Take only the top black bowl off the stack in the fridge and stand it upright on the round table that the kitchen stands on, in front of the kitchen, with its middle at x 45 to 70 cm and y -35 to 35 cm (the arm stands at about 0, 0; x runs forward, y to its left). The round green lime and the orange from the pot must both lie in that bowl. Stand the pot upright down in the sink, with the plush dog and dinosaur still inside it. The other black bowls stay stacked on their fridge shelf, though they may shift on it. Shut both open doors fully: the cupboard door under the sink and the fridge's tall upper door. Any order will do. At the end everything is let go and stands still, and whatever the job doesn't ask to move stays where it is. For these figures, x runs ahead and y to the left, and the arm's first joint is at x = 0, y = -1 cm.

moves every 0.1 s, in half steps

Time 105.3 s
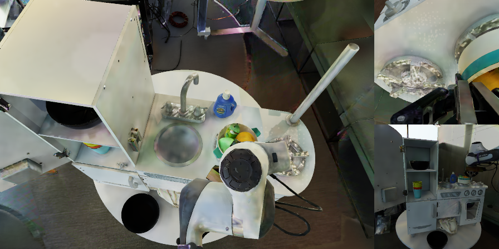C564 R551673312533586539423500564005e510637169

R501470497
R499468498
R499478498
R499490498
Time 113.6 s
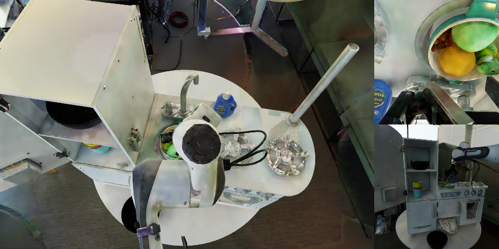C564 R496676328490589545401495488068e506645182

R490480469491554491500
R493478470491552491500
R496480473493548490500
R500480476494540492500
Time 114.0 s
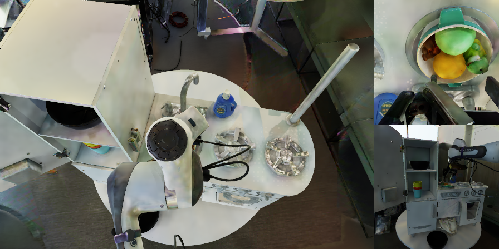C564 R492673325501591541401496512068e501645182

R502482481496534491500
R507486486496530491500
R507488490496528491500
R507492497497522493500
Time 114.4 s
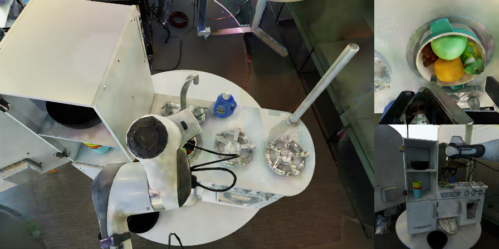C564 R490671321507592538404497526068e499645183

R506494499498520492500
R507494501498520492500
R510494502498514492500
R511494504500510491500
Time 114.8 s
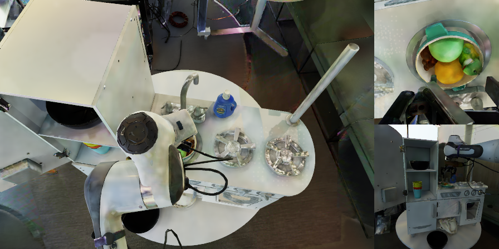C564 R489671321510593536406497533068e497647184

R513496505501506493500
R517498503501504493500
R516498501501504493500
R516498501500504491500
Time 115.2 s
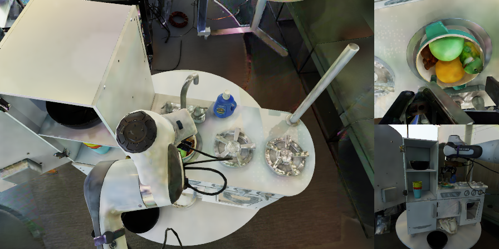C564 R489671321511593536406498535068e497648185

R512498501501502493500
R504498500
hold
hold
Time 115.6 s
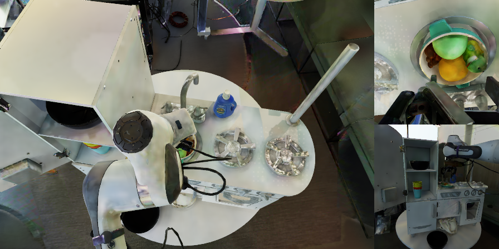C564 R490670321514592536406500535068e496648185

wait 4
R502506499498496501500
R502514499496490502500
R504528500492478502500
R506542499486468504500
R506554499483462506500
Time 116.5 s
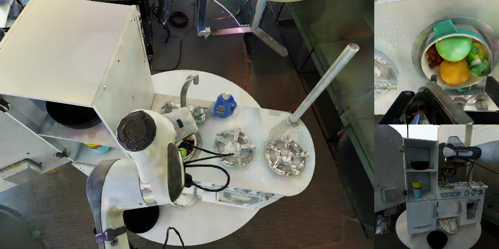C564 R492674321513593534404503529068e497649186

R504560498482458508500
R501558497484462509500
R497552497487468510500
R491548495489476509500
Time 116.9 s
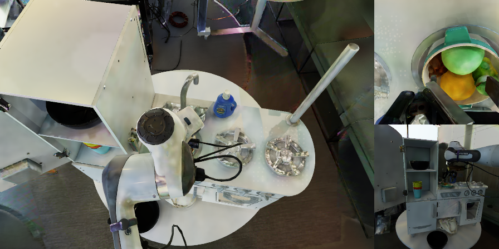C564 R494682322508596528401504515068e499651188

R489548494491484509500
R487548495493488508500
R487548495493490510500
R488548499495490509500
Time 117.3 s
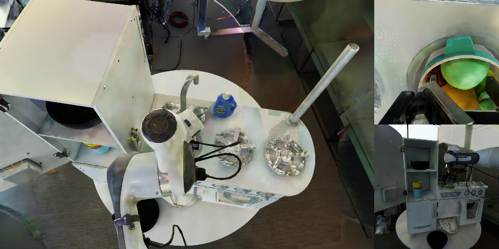C564 R493688321507597525401504512068e499652189

R491548500498492510500
R492534502500492509500
R491522500500492509500
R490510498500492509500
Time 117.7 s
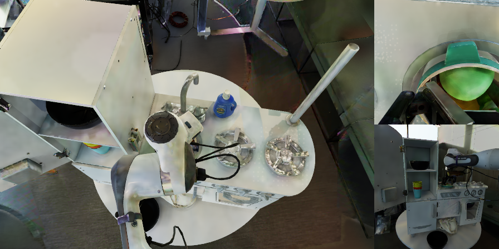C564 R493693322507597523401504512068e500652189

R490504498500492509500
R490504498502492508460
R490504498502492508460
R492502497501494506460
